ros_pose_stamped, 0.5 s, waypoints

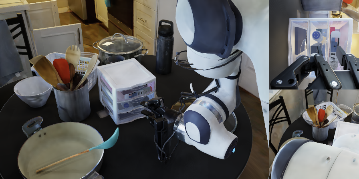R 619 -32 114, 93 32 -16, 16 3 99, 34. Camera -49 302 702, 76 -33 -56, -40 -91 0
pose: {position: {x: 0.6188, y: -0.0324, z: 0.1136}, orientation: {x: 0.448, y: 0.615, z: 0.533, w: 0.370}}
gripper: {position: 0.0336}

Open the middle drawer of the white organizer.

pose: {position: {x: 0.6276, y: -0.0428, z: 0.1036}, orientation: {x: 0.457, y: 0.602, z: 0.522, w: 0.395}}
gripper: {position: 0.0343}
